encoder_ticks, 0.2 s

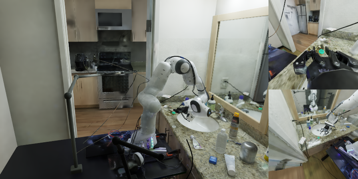R joints 3 25 2 -132 69 99 21, 379 272 62, -34 90 -26, 93 36 1, 47. Camera -408 -1120 744, 25 92 -30, 97 -26 0
2077,2336,2076,547,2834,3175,2284,47

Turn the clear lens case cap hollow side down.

2048,2240,2041,442,2800,3167,2276,47
